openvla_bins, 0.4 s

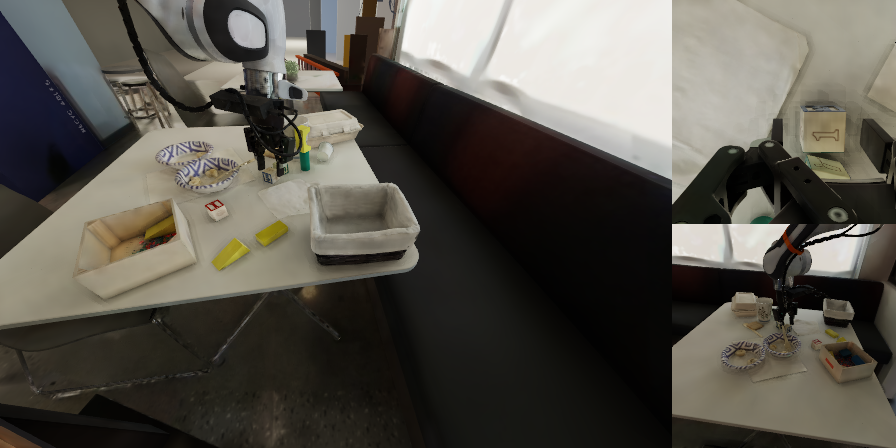R -174 -144 573, -11 82 55, -88 -34 32, 60. Camera 329, 3 -72 -69

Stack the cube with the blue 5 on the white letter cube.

128 128 128 128 128 127 46
